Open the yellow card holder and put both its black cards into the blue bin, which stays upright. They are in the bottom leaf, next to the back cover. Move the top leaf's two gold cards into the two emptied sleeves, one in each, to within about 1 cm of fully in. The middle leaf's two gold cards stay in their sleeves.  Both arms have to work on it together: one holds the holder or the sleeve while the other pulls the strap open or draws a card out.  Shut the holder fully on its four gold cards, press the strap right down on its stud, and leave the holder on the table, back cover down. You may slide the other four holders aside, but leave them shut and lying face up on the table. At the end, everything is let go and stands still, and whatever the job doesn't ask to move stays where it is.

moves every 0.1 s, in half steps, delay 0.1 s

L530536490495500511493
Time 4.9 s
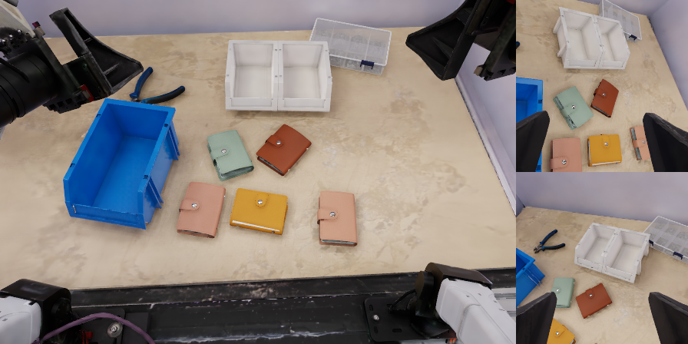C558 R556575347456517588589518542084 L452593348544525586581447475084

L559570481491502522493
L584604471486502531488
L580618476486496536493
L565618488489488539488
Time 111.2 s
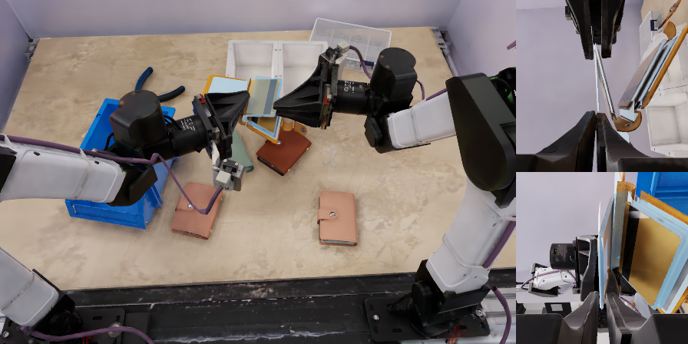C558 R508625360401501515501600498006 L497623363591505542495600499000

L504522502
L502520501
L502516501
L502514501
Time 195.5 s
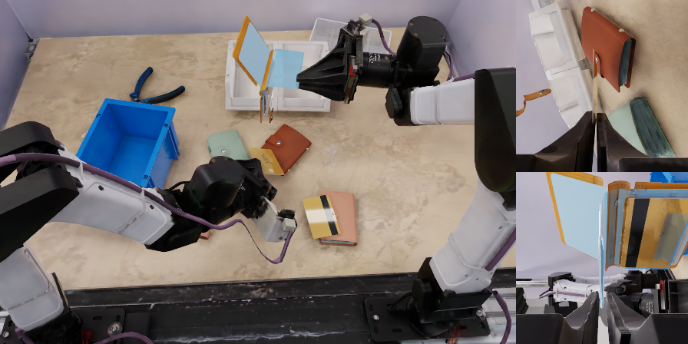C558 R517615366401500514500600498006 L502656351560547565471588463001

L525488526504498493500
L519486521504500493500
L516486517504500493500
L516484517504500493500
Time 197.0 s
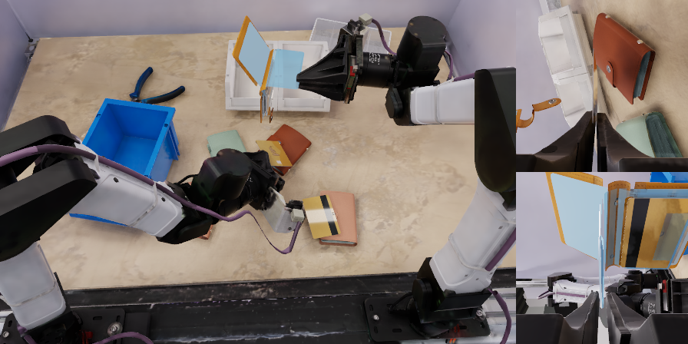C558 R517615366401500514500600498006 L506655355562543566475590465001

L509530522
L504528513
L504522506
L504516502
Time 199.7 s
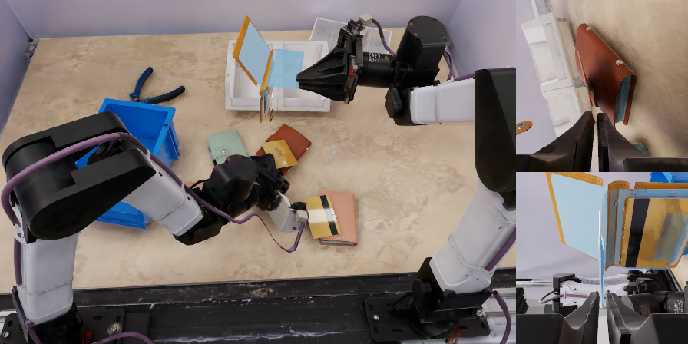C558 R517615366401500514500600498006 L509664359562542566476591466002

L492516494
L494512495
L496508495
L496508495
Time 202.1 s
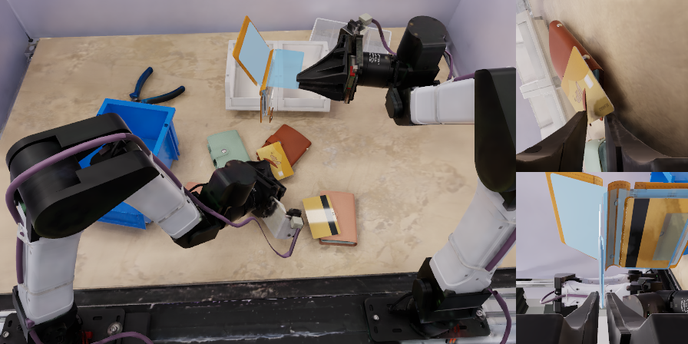C558 R517615366401500514500600498006 L506670357560547564472588462015

L504490505
L503496504
hold
hold
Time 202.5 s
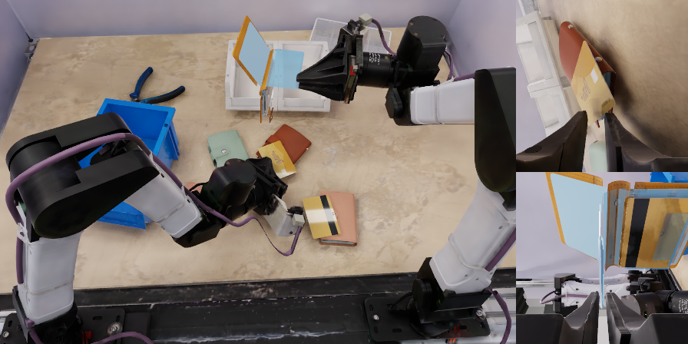C558 R517615366401500514500600498006 L507668358561545565474589463015

hold
L498504499
L498504499
L498504499
L498504499
L498504499
L498504499
L498504499
L499504497
L498504499
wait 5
L497502496
L495502493
L491502491
L490502488
L488504485
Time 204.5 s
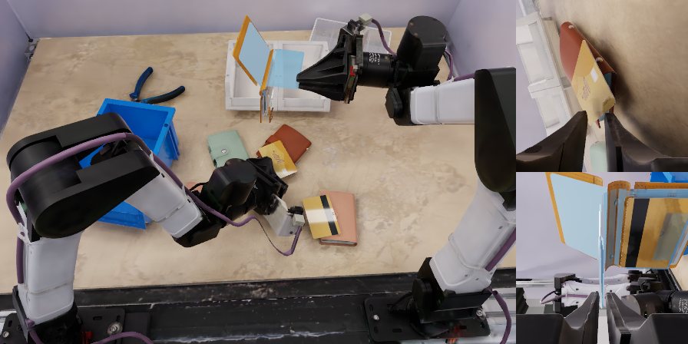C558 R517615366401500514500600498006 L507668358561545565474589464015

L486504484
L483500480
L483494480
L481488475
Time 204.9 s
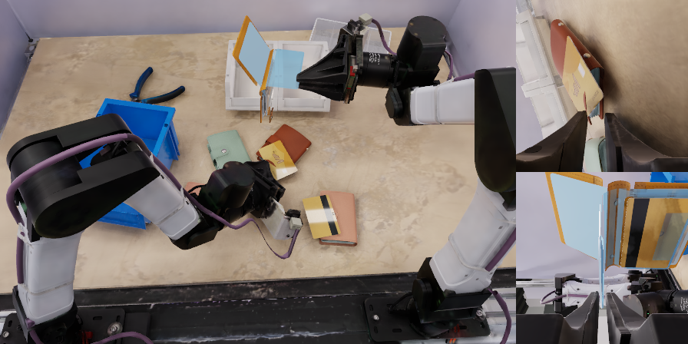C558 R517615366401500514500600498006 L505670356560547564472588462015

L478478473
L477462470504500493500
L478452468504500493500
L482434470504500493500
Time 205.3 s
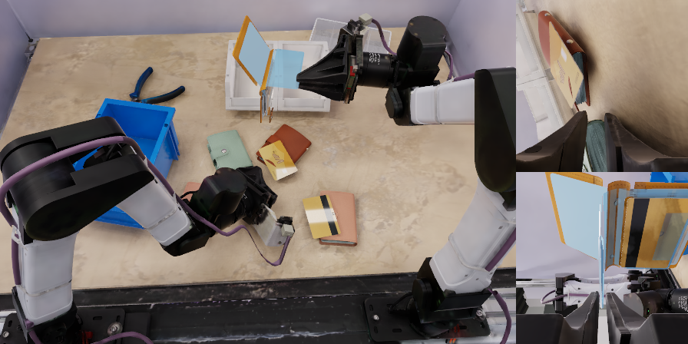C558 R517615366401500514500600498006 L501670353560548564471588462015

L482426470503500495500
L474428467501498498495
L470438462498498499495
L473470468
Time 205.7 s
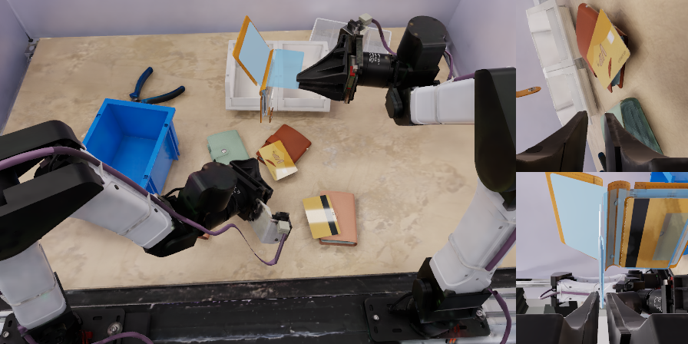C558 R517615366401500514500600498006 L500658351562542566475590466012

L479496476493498505500
L482516482493498505500
L486518484493498505500
L488510485
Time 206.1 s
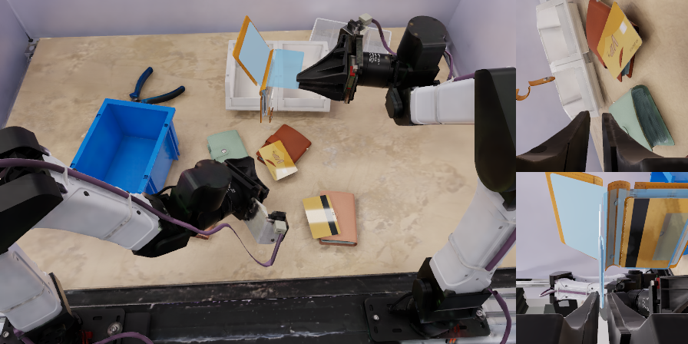C558 R517615366401500514500600498006 L498654349562543566474590465010

L489508486
L493504487
L497498492
L499492497
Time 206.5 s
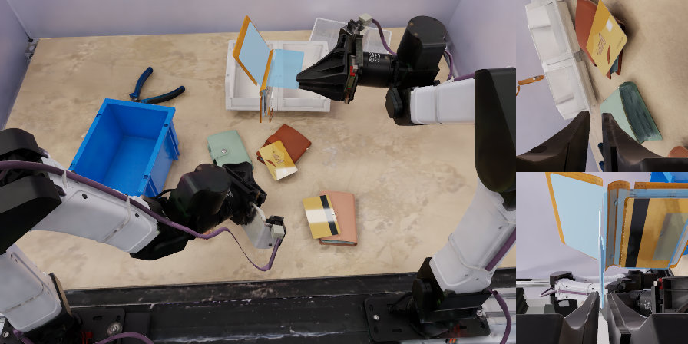C558 R517615366401500514500600498006 L497656347561546565472589463010

L500494500
hold
hold
hold
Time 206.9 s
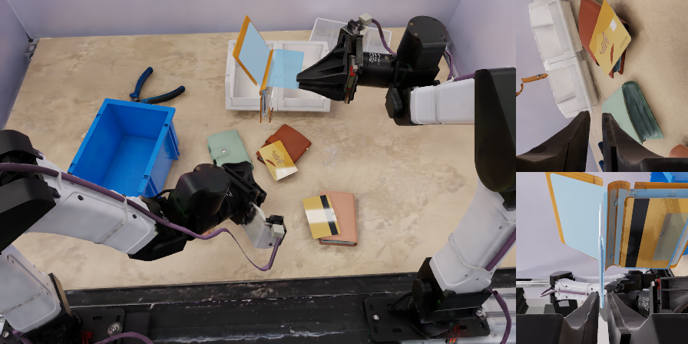C558 R517615366401500514500600498006 L497655347561545565474589463010

hold
L468468484502506501500
L436436467503512504500
L409406453504516505500
L405394453506518505500
R488508489505500487495 L397424456503514513490
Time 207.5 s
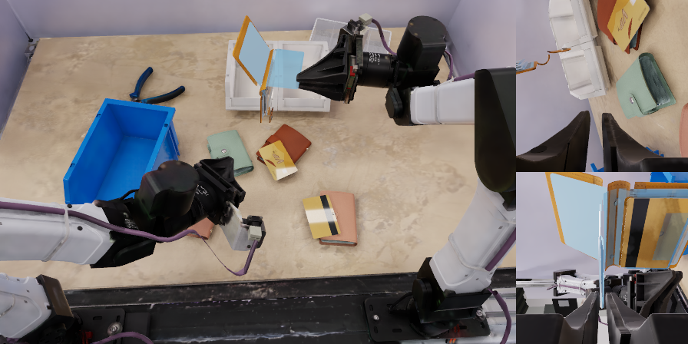C558 R517615366401500514500600498006 L487641343564539566477592468010

R475514478508498475495 L390462455494510524490
R453524456517496450495 L376490466488496528500
R431530433525494430495 L369500475485486526500
R438534428529488414495 L365494487485478521500
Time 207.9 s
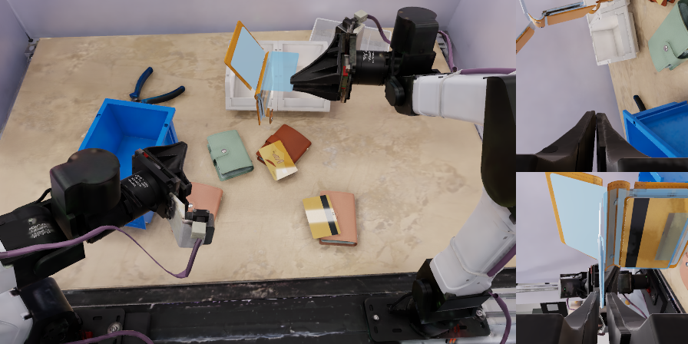C558 R513616366401510514510599503006 L469626338563534569479594473000

R454540427527484399495 L365480492485474517500
R479534431528480388495 L369462493489474512500
R500524430529474382495 L372456491489476508500
R515524431537462393495 L412472488489488508500
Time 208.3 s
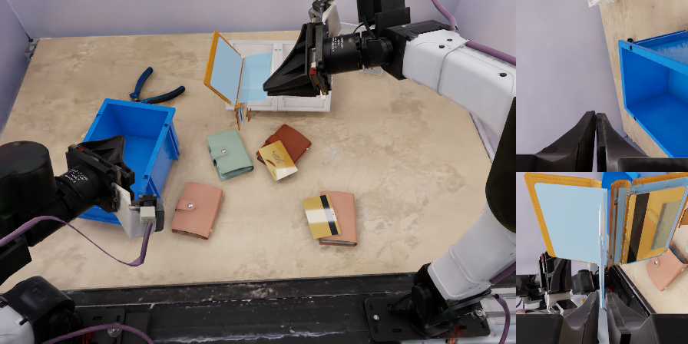C558 R503614361409540514542589518006 L445619338547537580482593467000

R525538434537450406495 L455486486490500506500
R536562442534440421495 L505500487491514504500
R537566454534432434495 L518500491494516504500
R531550462540426444495 L515490497499512502500
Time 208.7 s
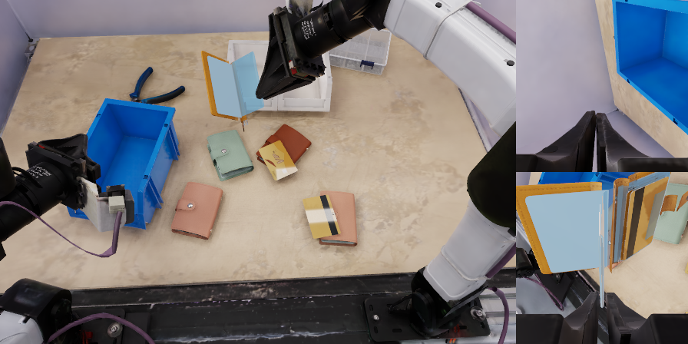C558 R502614355429570510565559548006 L435618337540542582483591461000

R523530464544420453495 L511484501501510503500
R517518466549418458495 L508482502502508501500
R516514470548418459495 L508482502502506501500
R515516474548418459495 L505484503
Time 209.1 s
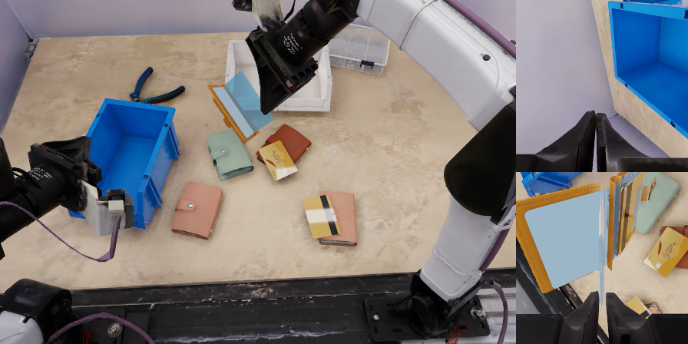C558 R503617351443582505552531579006 L436618336542543580482590462000

R514516478546418458495 L505494503
R520526470530426446495
R527536460516436434495
R527556460502458434495
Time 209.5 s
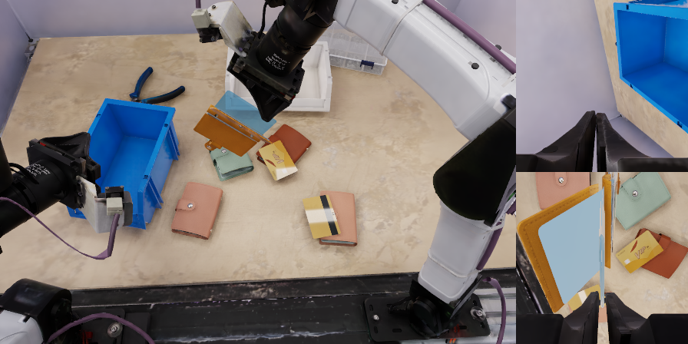C558 R503618348457590506522505597006 L436617337542543580481590462000

R529574461496474437495
R534556473494488454495
R531532484497494471495
R529518488496498482495
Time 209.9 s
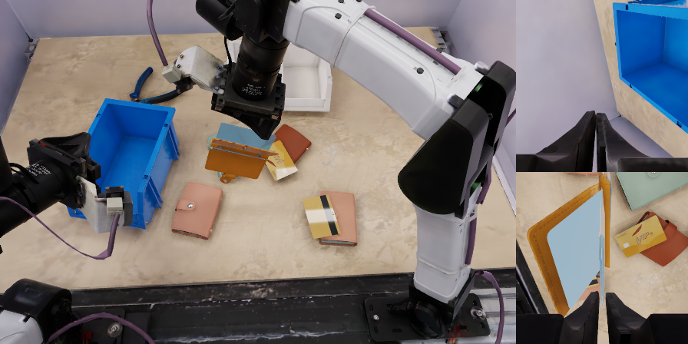C558 R503625344477597503509499600006 L436617337542543580481590462000

R524514488494498486495
R523514485493498487495
R522514484493498487495
R519514485492496489495
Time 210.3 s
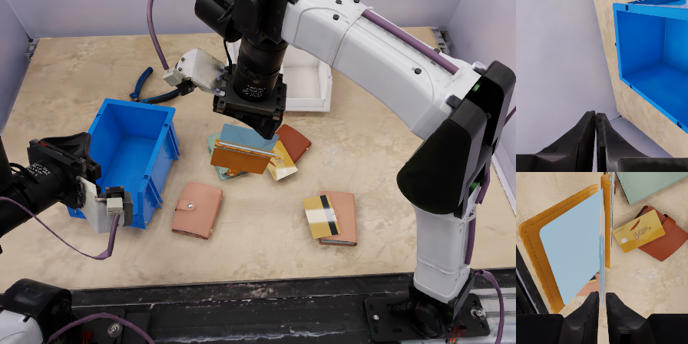C558 R504625344481598503509498600006 L436617336543543580481590462000

R513508488495496493495
R505504494
R502504496
hold
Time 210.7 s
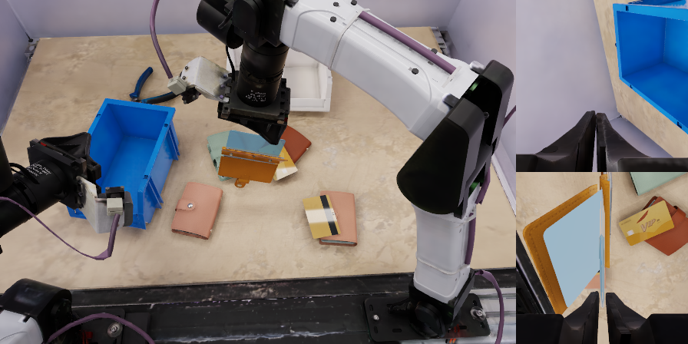C558 R506626342485599501508501600006 L436617336543543580481590462000

hold
hold
hold
hold
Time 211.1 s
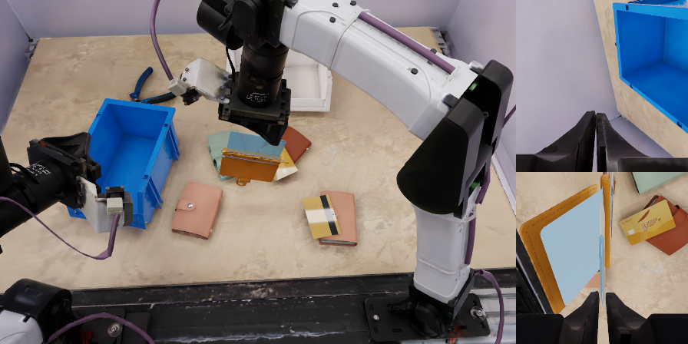C558 R507627342486599500507501600006 L436617337542543580481590462000

hold
R493520487499500493495
R489542474500500487495
R488560467501502485495
R488566471502504487495
R488566485504508493495
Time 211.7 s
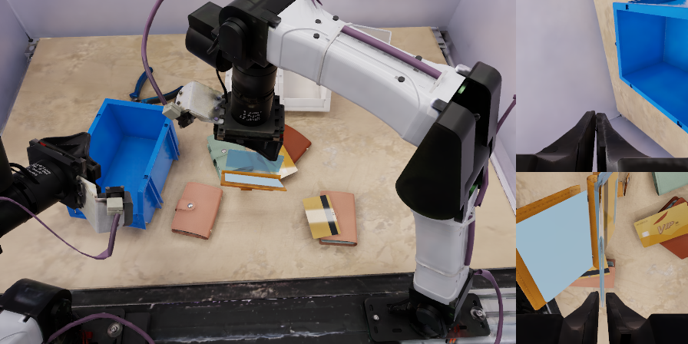C558 R505633336492600497503504600006 L436617337542543580481590462000

R493554492509510496495
R495540488511512497495
R492530485513512500495
R488514476513512505495
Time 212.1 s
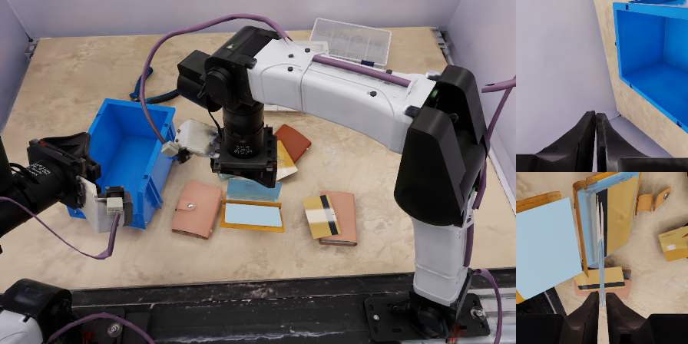C558 R506644331500600494503506600006 L436617337542543580481590462000

R484508460512508506495
R486506461514508507495
R486510466519510507495
R488516471526510507495
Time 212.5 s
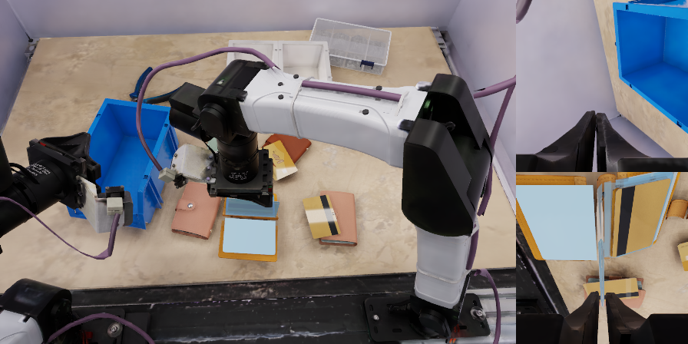C558 R504650324502600497503503600006 L436617337542543580481590462000

R488522476533510506495
R487520482539510507495
R486516493540512509495
R485504503535512511495
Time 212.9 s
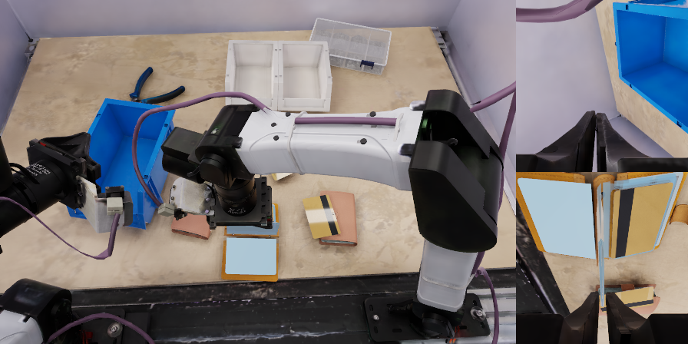C558 R505656317505600508501492600006 L436617337542543580481590462000

R486500509532512512495
R487496512530512511495
R489496508530510511495
R489494508526510511495
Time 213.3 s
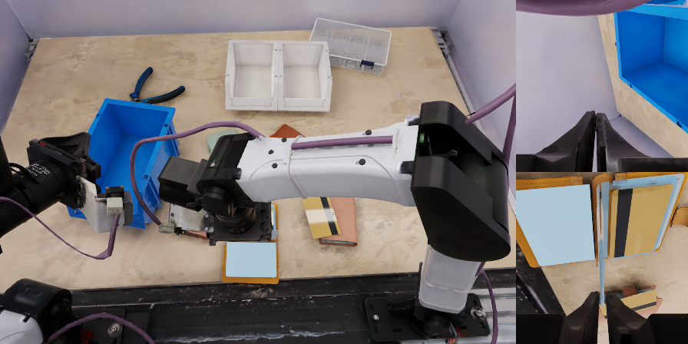C558 R505659315505598519501481598006 L436617337542543580481590462000

R488498510526510511495
R489500512527510509495
R489504512531510509495
R488502519529510510495
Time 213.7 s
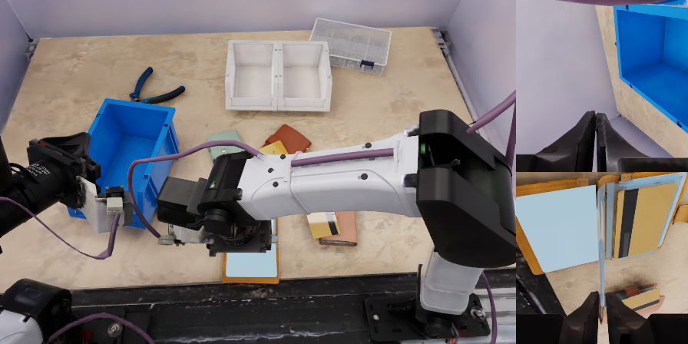C558 R505661313505596526501474597006 L436617337542543580481590462000

R490496524524510510495
R489490526520510510495
R489490526515510510495
R489490526515508510495
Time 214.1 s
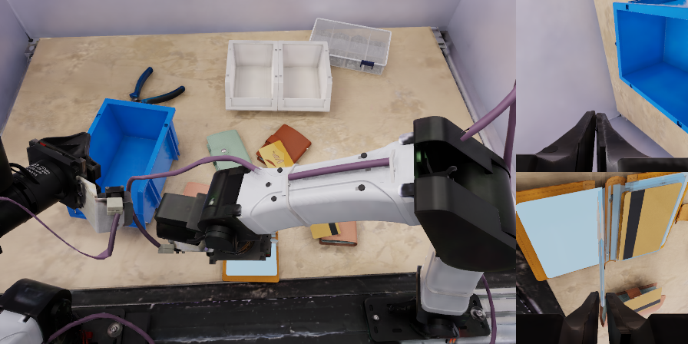C558 R504662313505595531501469595006 L436617337542543580481590462000

R491490522513508509495
R493490519510508507495
R495490513506506505495
R498492508504504505495
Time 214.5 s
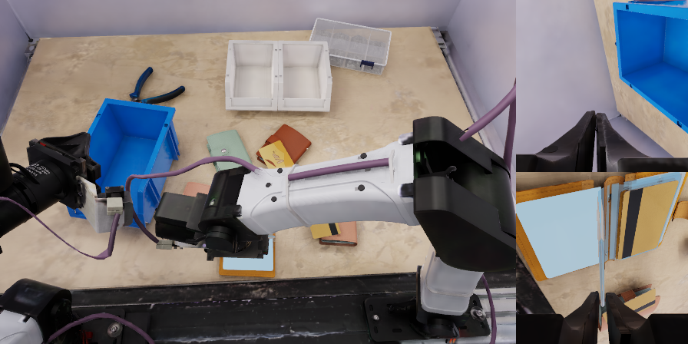C558 R503661315503593536504464593006 L436617337542543580481590462000

R498492504
R499492502
R499496497
R500498496
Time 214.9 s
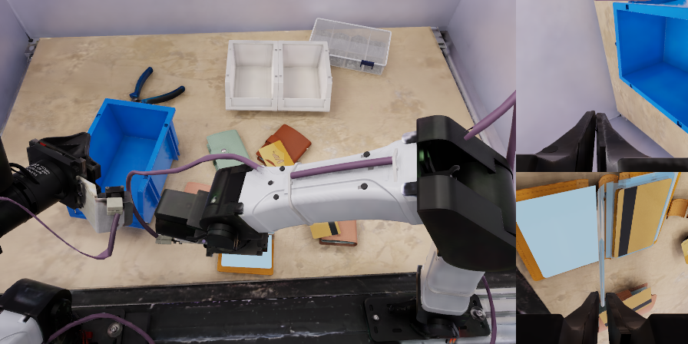C558 R503660316503592538506462592006 L436617337542543580481590462000

R500500496
R498500495
R498500495
R498500495
R500500496
R500500496
R500500496
R500502496
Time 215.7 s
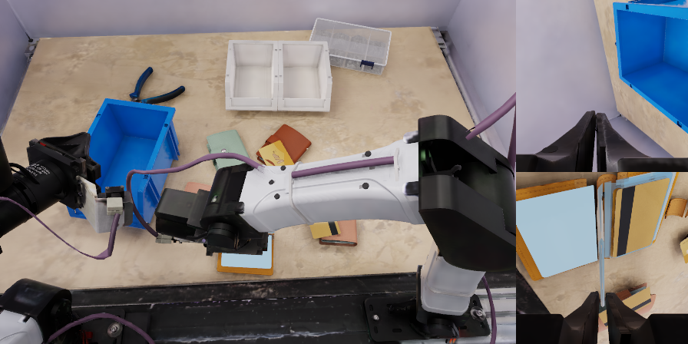C558 R503660316502592538506462592006 L436617337542543580481590462000

R500502496
hold
hold
hold
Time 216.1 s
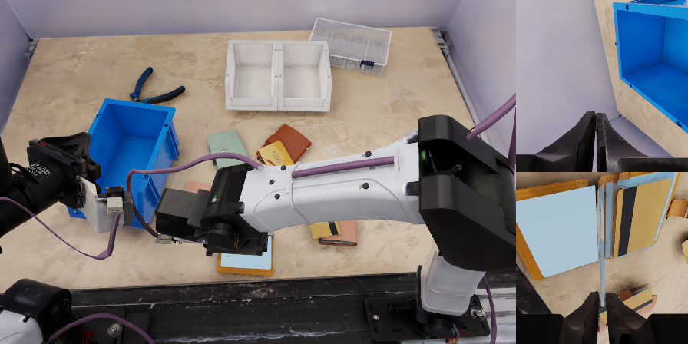C558 R503660316502593538506462592006 L436617337542543580481590462000

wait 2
R501504498505500498508
R500508496512500499500
R502508496512500499514
R503508499510500498511
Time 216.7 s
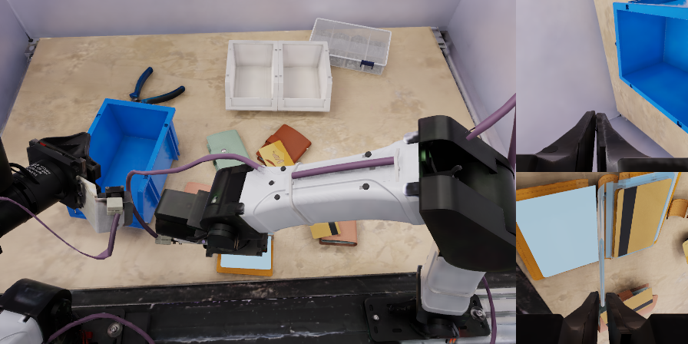C558 R503661315502592538506462592007 L436616337542543580481590462000

R503506504507502499508
R503504508507502499500
R503504508507502499500
R504504506507502499500
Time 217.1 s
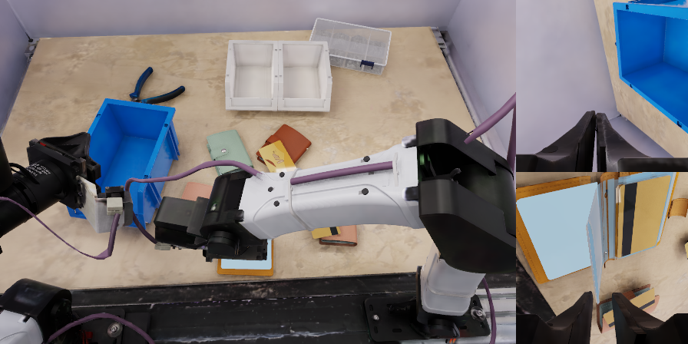C558 R503661314502592539505461592017 L436616337542543580481590462000

R504504506507502499513
R503502504505502498513
R502502501503500499510
hold
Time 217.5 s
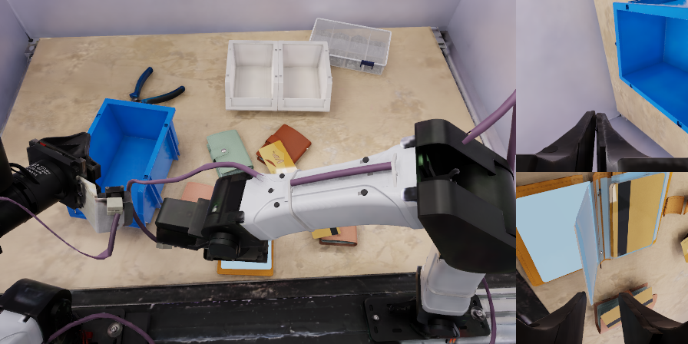C558 R503661315502591542506458591029 L436616337542543580481590462000

hold
hold
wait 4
R501482489
R501464480
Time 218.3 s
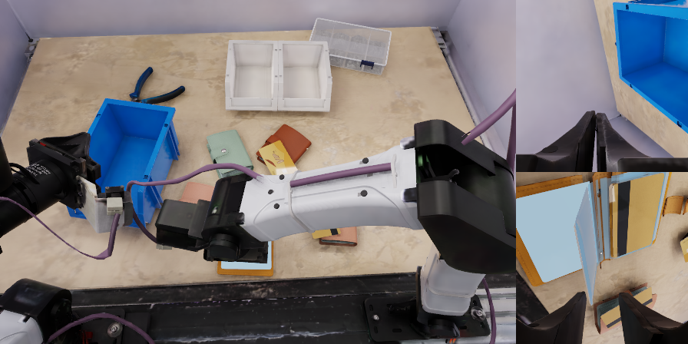C558 R503661315502591542506458591030 L436616337542543580481590462000

R504462502476500503505
R503462529452500511505
R502470557427502519509 L512506490496506503500
R505480570413498521506 L524514479495512506500
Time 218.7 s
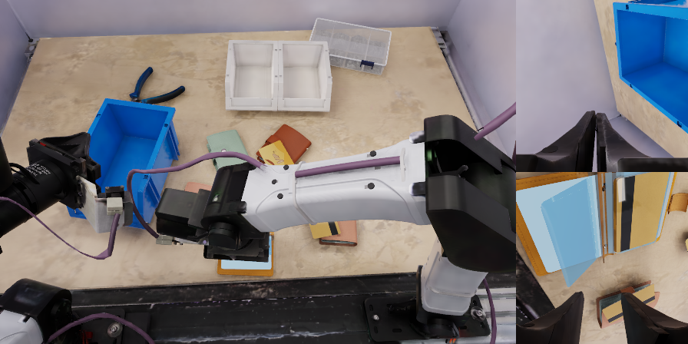C558 R504659317502595532509468594035 L436616336542543580481590462000

R496496556406488521509 L554534451486526513500
R488516541401482521505 L575554428479536519500
R487536529395480520508 L585570413471542526500
R492538525392482521505 L579580412468538528500
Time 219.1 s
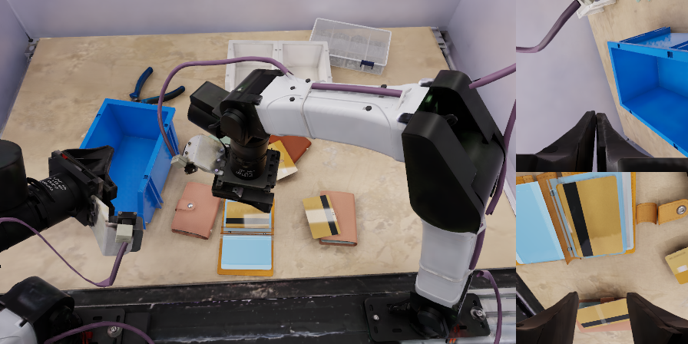C558 R505658332493600496515505599044 L448619329556547568470588464000

R494520508413486521505 L568588420468530531500
R494502490434488520500 L565592430470526532500
R497484467456490516500 L561598446477512527500
R489474465470490514500 L559604459484502523500
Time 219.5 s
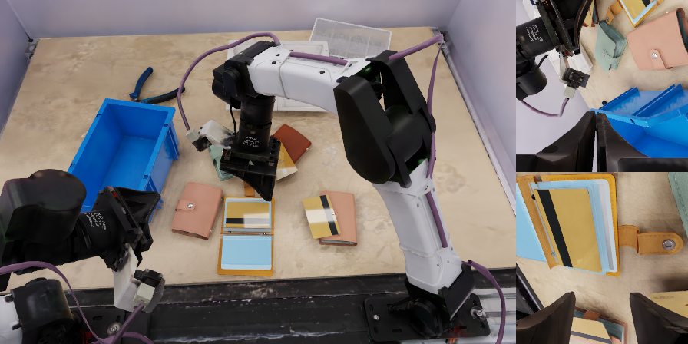C558 R506666339489592462513539591049 L465629315565563543449578464000

R490480472478494511500 L561610468491494518500
R490486479482496509500 L565608475494492512500
R490490484484498510500 L569600479496490507500
R489490486485498508500 L575594480498492504500
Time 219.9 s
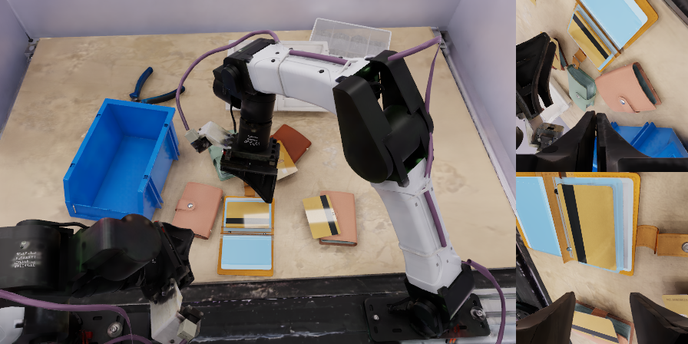C558 R505664337488589457509545589049 L476646307557574534436567461000

R491494486487500507500 L579590478497494501500
R497498489491500504500 L581590474498496499500
R499500493495500502500 L556558488499494493500
L530526498500494491500
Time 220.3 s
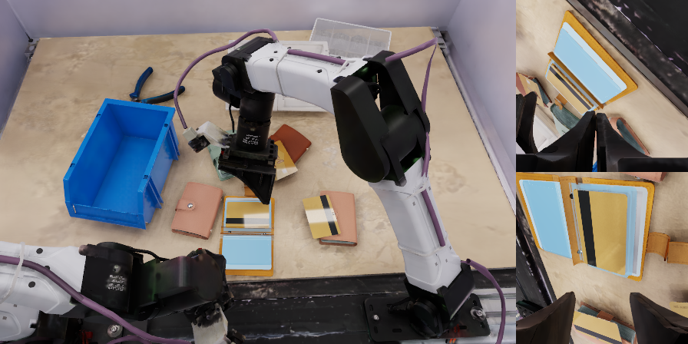C558 R504663335485586452506549587049 L488662301551580531431560460000

L512498508502492487500
L501496507504494493500
L494500508504494497500
L488504510504496502500
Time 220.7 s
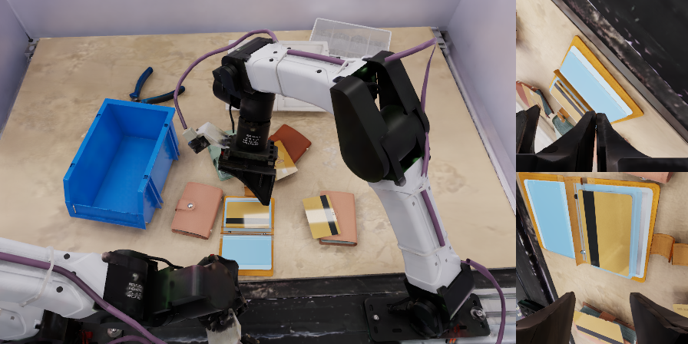C558 R504663335485586451506550586049 L492663301555577531434563459000

L487506507
L487508504
L488506501
L493504501
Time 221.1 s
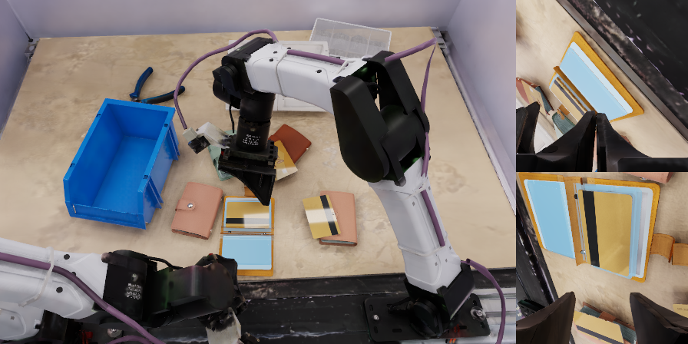C558 R504663335485586451506550586049 L491664301554577533435564459000

hold
hold
hold
hold
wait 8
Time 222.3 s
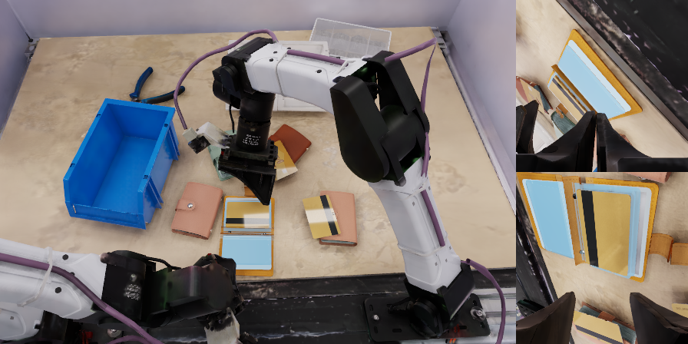C558 R504663335485586451506550586049 L491664301554577533435564459000

hold
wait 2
R489516495500496500500 L499522502
R477532488500492500500 L499542502
R475538487500490500500 L499548502
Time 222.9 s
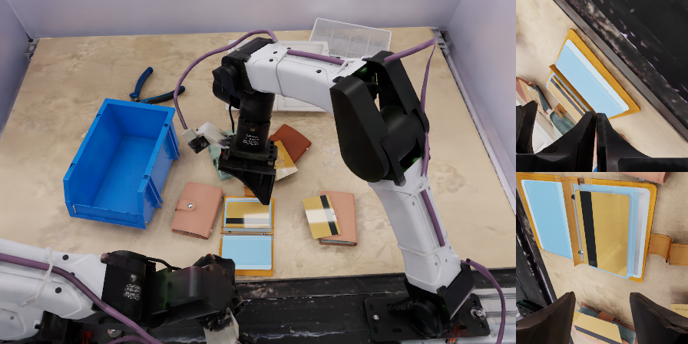C558 R504663335485586451506550587049 L490665301553578533434563459000

R476538485500490500500 L508538502
R485524490499494502500 L519518503499498488500
R491514495 L524512501500498487500
R497506496 L520508501499498488500
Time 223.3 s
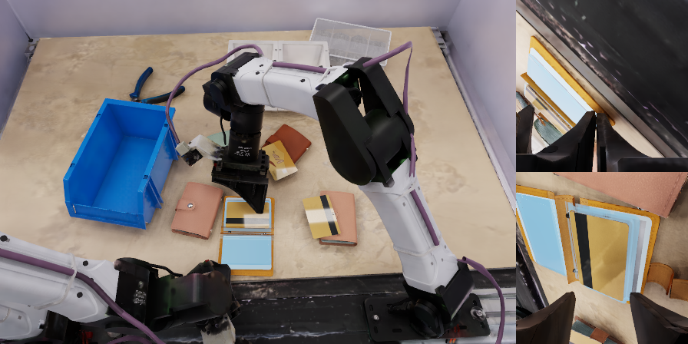C558 R501669334488586451503550586049 L488672302551579534432561460000

R500504496 L512508499499500493500
R501504494 L505508498
R502504492 L504508497
R502504492 L502508496
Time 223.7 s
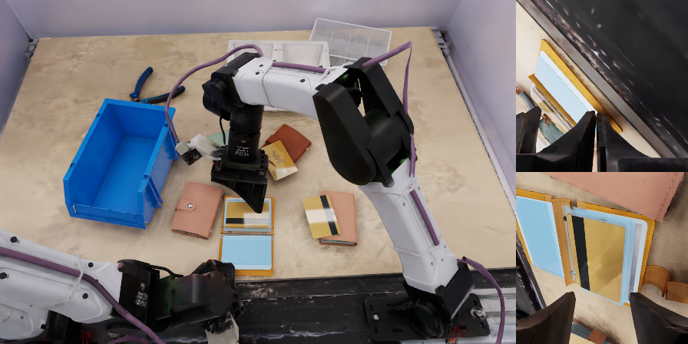C558 R500669334487586451503550587049 L490672302554577535435564460000

R502502492 L502508496
R500500496 L501508498
L499508497
L497508496
